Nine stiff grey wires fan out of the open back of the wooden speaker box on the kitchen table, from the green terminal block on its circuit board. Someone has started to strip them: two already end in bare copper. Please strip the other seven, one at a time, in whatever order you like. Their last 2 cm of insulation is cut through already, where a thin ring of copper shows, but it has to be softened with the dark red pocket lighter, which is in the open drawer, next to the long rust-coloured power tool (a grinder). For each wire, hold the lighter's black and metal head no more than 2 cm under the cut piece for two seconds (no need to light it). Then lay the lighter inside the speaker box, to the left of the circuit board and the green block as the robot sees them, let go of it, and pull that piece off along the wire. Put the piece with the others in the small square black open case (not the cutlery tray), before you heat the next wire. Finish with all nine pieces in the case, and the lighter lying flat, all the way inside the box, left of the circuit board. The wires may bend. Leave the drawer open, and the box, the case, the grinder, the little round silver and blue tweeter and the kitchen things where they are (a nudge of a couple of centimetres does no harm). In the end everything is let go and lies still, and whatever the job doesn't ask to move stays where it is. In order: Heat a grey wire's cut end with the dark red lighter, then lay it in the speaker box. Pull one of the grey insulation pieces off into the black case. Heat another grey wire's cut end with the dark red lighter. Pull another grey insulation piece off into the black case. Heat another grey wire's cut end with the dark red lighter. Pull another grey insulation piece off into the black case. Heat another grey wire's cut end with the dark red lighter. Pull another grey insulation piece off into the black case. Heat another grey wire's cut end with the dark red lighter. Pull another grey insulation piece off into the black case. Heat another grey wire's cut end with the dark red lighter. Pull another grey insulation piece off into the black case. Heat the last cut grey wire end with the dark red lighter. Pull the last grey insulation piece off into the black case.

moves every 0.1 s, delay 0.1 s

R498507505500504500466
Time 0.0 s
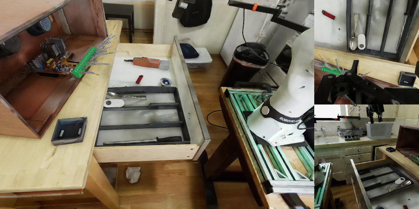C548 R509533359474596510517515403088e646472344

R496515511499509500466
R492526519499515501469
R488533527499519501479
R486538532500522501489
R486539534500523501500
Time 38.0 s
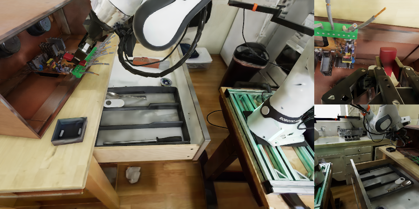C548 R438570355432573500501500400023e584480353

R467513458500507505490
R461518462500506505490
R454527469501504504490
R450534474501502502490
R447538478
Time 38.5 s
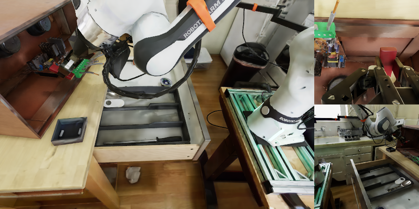C548 R431574343429570505492499400023e577484341

R445539481
R445539483
R445539482
R456529484
R457525485
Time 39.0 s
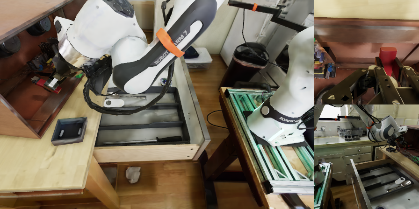C548 R418586340429570506491500400023e564495338

R459520487
R462517488
R464517490
R468517491
R471516491
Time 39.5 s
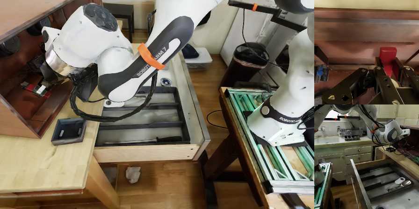C548 R408591339427569506491500400023e557504338

R474515491
R477514490
R481513489
R483514489
R485515489
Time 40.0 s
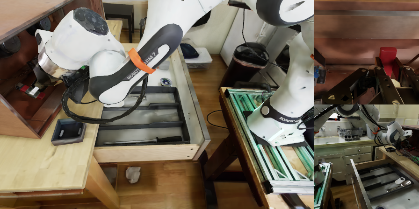C548 R403593339427568506490499400023e553510339

R485517490
R486516490
R488514490
R490512489
R491510489
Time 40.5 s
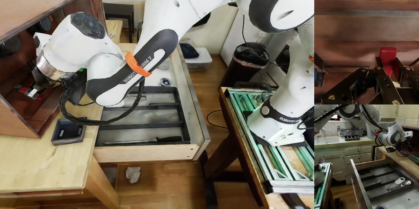C548 R401595340427568506490499400023e552512339

R492509489
R492509489
R492507490
R493503494
R494499498
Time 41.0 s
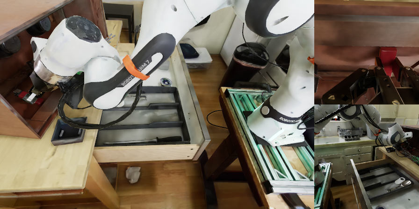C548 R400597337429570506491500400023e551515339

R497499500501500501523
R499499500501500501523
R501499500500500501523
R502499501500500500516
R502498501500500500507
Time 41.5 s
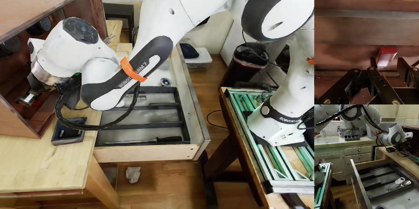C548 R399598337428569506492500400043e550516339

R502498501
R502498501
R502498501
R502498501
R502498500
R502498500
R502498500
R502499500
hold
R502500500
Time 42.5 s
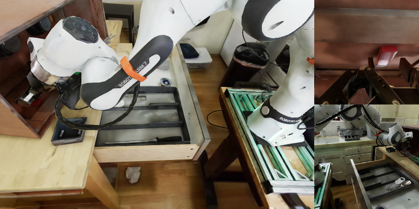C548 R398597337428569506492500400046e550516339

R502501500
R502501500
hold
hold
hold
hold
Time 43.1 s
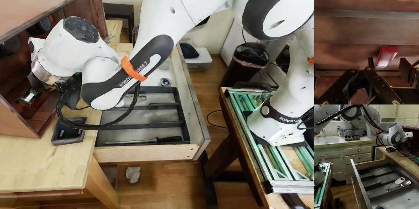C548 R399597337428570506492500400046e550515339

R508495499
R516490498
R533478498
R548468499
R556457503
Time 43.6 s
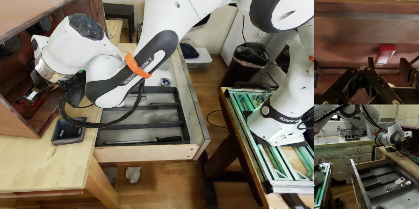C548 R403594337427569505492500400046e553510339

R560449508
R561446514
R560446519500500498500
R553458526500497497481
R546470532500494496481
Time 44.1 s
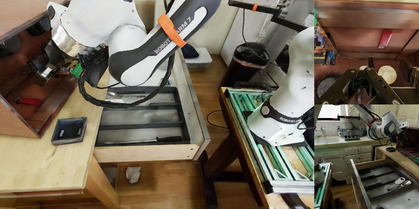C548 R420575341427568505493500400045e568491341

R538480536500492496483
R528489541500491495493
R521496543500490494500
R516500543500489494500
R512501545499488494500
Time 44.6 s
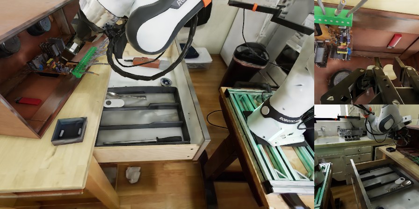C548 R432568355430571498504501400027e581482355

R510501545499487495500
R506501544498487496500
R504501545497487496500
R501500545497488496500
R498497545496488497500
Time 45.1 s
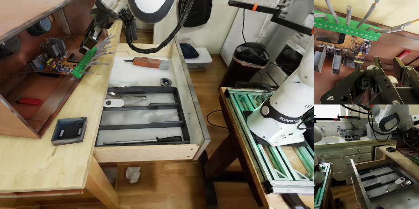C548 R440570372437577490520504402027e587482369

R497495546496488497500
R497494547495487497500
R497494547495487498500
R497493548495487498500
R497493548495487498500
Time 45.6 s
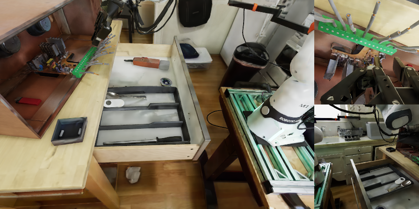C548 R444571389445582483536504407027e590486379

R497493547495488498500
R497493549496488499500
R497494548497488499500
R498496547497489499500
R497497541497492499500
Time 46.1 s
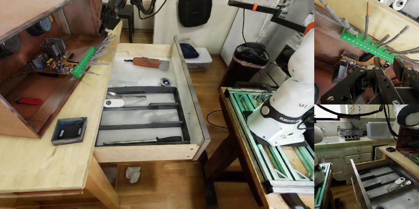C548 R448570405452584474551502414027e591491388

R496499536498493499500
R495499532498494499500
R495499528498495499500
R495499526498497499500
R494500523499497500500
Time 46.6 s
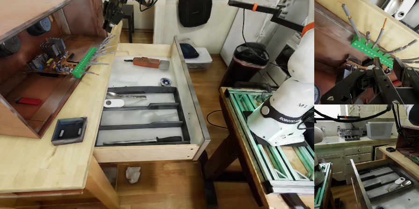C548 R450570414457585470559501419027e589496393

R494500520
R494501519
R494501519499499499500
R495501520499498499500
R494501518
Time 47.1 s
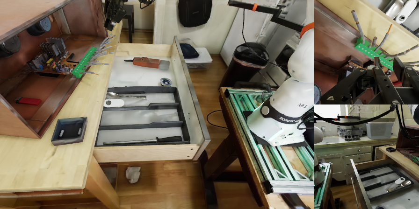C548 R450570418458585469561501421027e589498394

R493501516
R493501513
R493501512
R494501511
R494501511
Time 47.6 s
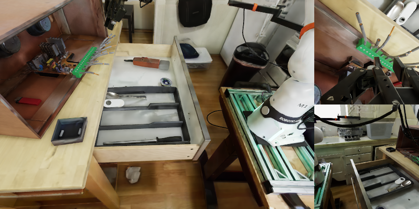C548 R450570419459585468563501422027e588499395

R494500511
R494498510
R496496507
R498495504
R500496501
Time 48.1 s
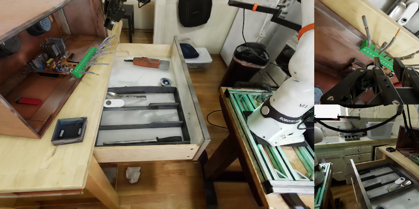C548 R449571422459585467562500422027e586502396

R501498499
R501499498
R501500498
R502500499
R502500500
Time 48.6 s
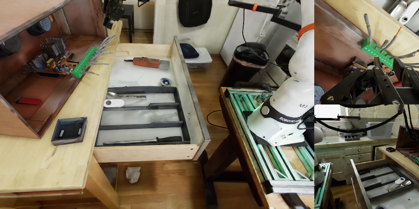C548 R448570422458585467562500422027e586502396

R502500500
R502500500
R502500500
R502500500
R502500500
R504507501
R506514503500501499500
R507520503
R506523504
R502522503
R499522502
R497520501
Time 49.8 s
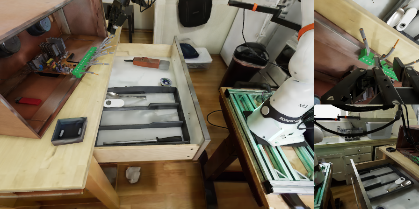C548 R451577422461586467562498421027e586502397

R496519501
R495514502501500503500
R495509502501500503500
R495505502501499503500
R494503502501499503500
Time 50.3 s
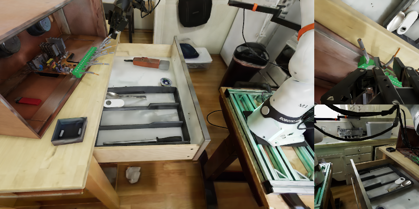C548 R452581422461586468561498421027e586503397

R494503502501499503500
R494503502501499503500
R495504501500499503473
R496504500500500502473
R498503500500500501476
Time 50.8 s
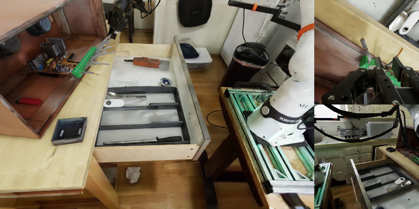C548 R451582423460586468561500421019e586503398

R499501499500500501486
R499499499500500500494
R500498499500500500494
R503496502500500500494
R507495505
R511493508
R514491510
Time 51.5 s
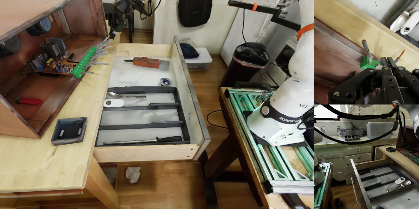C548 R451582423459585468562500421006e586504398

R517490510
R519489510
R524486513
R529484515
R534484504499503498494
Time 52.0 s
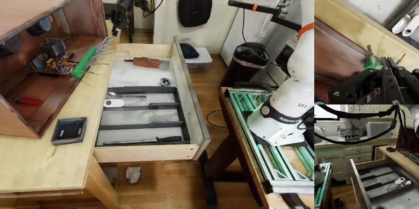C548 R454580428457585469561502421006e589502399

R537485491499505497494
R535490472499509496494
R532494459500512496494
R530498450501514495494
R530500448502515494494
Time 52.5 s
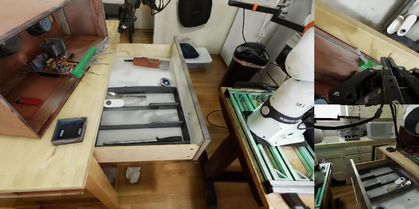C548 R461577424455585471556502417006e596494395

R530501450502516493494
R527501452502515493494
R524500453502514493494
R521499455502513494494
R516498455502512494494
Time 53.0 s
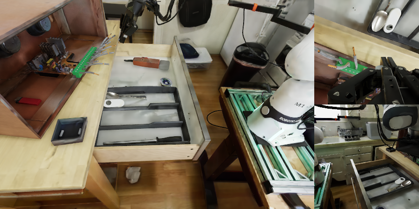C548 R466578404457587478545500411006e599483381

R511497454503510495494
R507497454502509495494
R503496454502509495494
R501497455502509495494
R499497456502508496494
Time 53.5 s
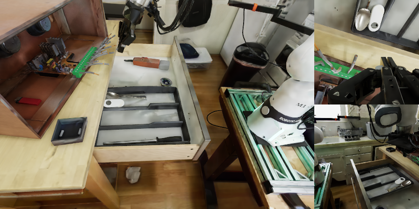C548 R467578386460590483539500408006e599477369

R497498459502508496494
R495500461503507496494
R494500462503507496494
R491501462503507496495
R489502462502507497494
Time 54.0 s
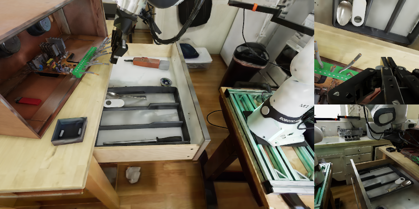C548 R464579367464592486535500406006e596476363

R486501462501507497494
R482502462501507498494
R478502462500507498494
R475504462499506498495
R473506462499506498494
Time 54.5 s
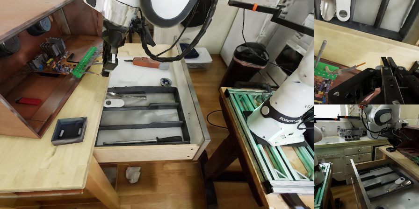C548 R460580350466593490531502405006e592477359

R473507463499506497494
R473507463499506497494
R473507463499507496494
R474507463499507496494
R474507464500507495494
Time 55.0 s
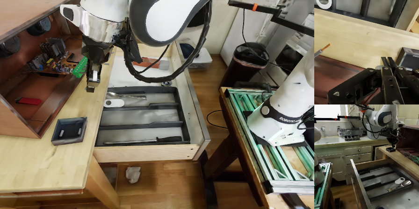C548 R452583334466593491528501404006e583482358

R474508464500506495495
R474509465500506496494
R475509469500506496494
R479508477501506496494
R482510485501506496494
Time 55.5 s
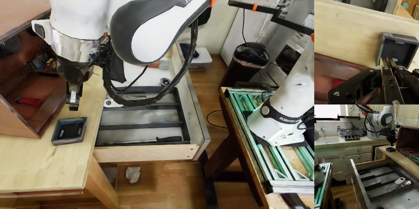C548 R445586318467594491526500403006e574487355

R485511491501505497494
R487512494501505497495
R490512497501504497495
R491510498501504498495
R493507499501504498494
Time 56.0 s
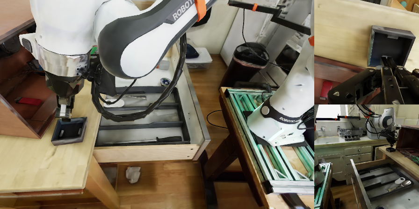C548 R441590312468595492524499403006e568491353

R493506500501504498495
R493506500501504498495
R493507500502504498495
R494506501502504498494
R494504502501504498495
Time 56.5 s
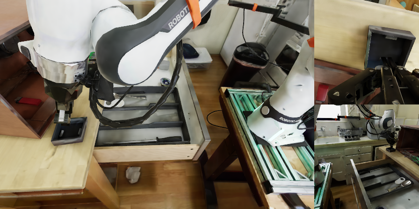C548 R440593311469595492524499403006e566493353

R495502503501504499495
R495500505501504499494
R496499505501504499495
R496499504501504499495
R497500503501503499494
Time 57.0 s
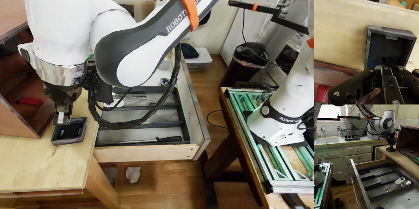C548 R439594311469595492523499403006e566494352

R498500502
hold
hold
hold
hold
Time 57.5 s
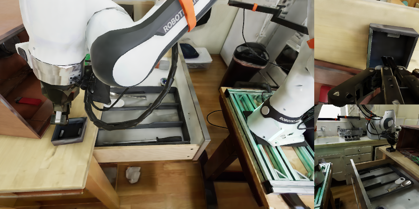C548 R439593311470595493521500402006e565495352

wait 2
R501507500
R501513500
R501516500
R500516499
R499511499
R498505498
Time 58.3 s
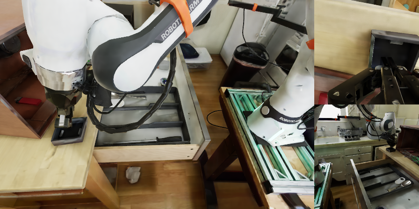C548 R439598312472596494521501402006e564496352

R497501498
R497499498
R497498498499500502514
R499499498499500502511
R500500499500500501510
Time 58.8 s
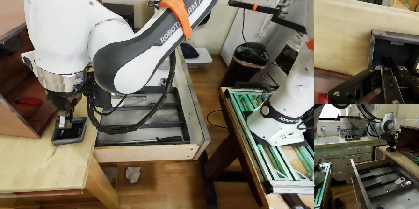C548 R439598312471595494521500402010e563497352

hold
R502501500
R502501500
R502501500
hold
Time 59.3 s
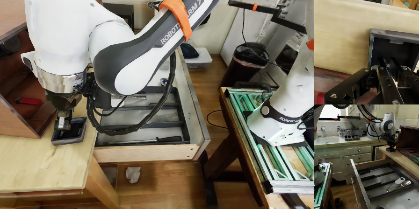C548 R438599311470595494521500402016e563496351

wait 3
R501489501
R501480501
R500466502500501501500
R501455503
R499457511498505505532
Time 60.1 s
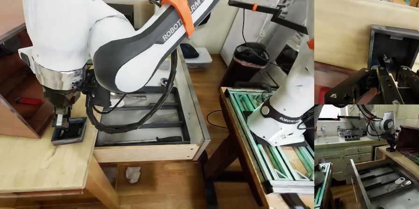C548 R438594312468595495521502402016e565495351

R497462519497509509532
R496478528496512513530
R496492534496514516520
R494502537497515517511
R491506537499515518500
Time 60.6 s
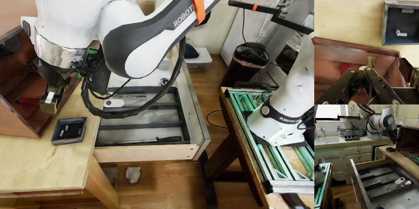C548 R433584319452588497508501400047e570490350

R484507532500514517500
R478507528500513516500
R469507522500510512500
R462510517500507509500
R457511512500505507500
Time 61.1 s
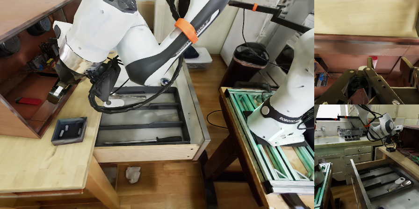C548 R427587332435576506491501400048e568491347

R459511509500503505500
R462511506500501504500
R466510504
R469508503
R472507503
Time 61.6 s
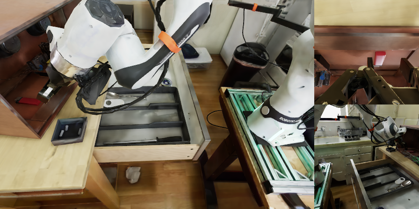C548 R417590335432573508488500401048e562498345

R475506503
R479505503
R481506503
R482506504
R482506504
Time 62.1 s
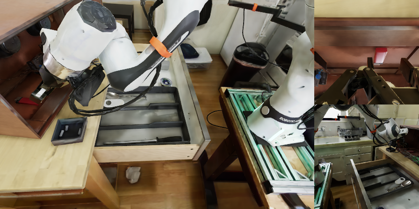C548 R412591335430571508488500401048e558502346

R484506505
R487506505
R490505505
R492505505
R493504504
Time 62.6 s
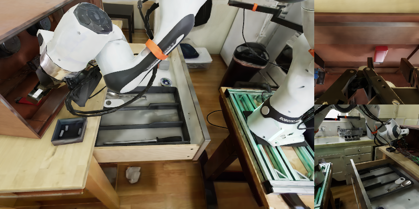C548 R409591335430571508488500401048e557504346

R493504504
R494504503
R495503502
R497502501
hold
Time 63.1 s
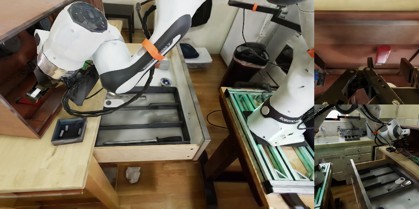C548 R408592336431572508488500401048e556506347

hold
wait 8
R494504500
R488509501500499500500
R487509500
R483512500
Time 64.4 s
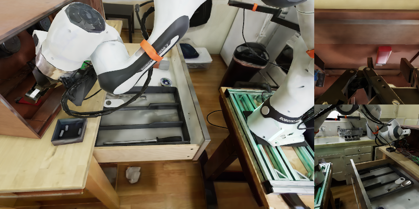C548 R407593336431572508488501401048e555507347

R482513501
R482512501500499500500
R484509501
R485508501
R486507501
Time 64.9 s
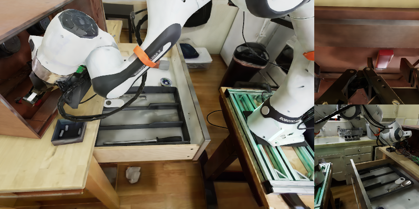C548 R403597336432573508489501401048e552512348

R487508501
R487509501
R489508501
R490507501
R492505501
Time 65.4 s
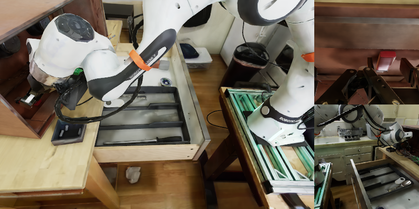C548 R400599337432573508489501401048e550516348

R493503501
R494502500
R495502500
R495502500499499501460
R496502500499499501460
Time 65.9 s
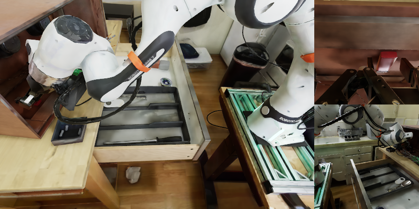C548 R399599337432573508489501401047e550517348

R496502500499499501460
R497502500500500501465
R498500499500500501474
R499500499500500501477
R500500498500500500477
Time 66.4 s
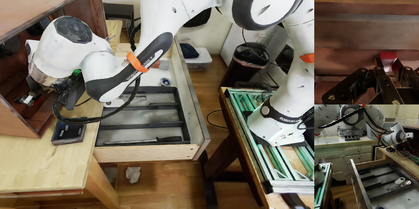C548 R398600337432572507490501401023e549519348

R500500498500500500477
hold
hold
hold
hold
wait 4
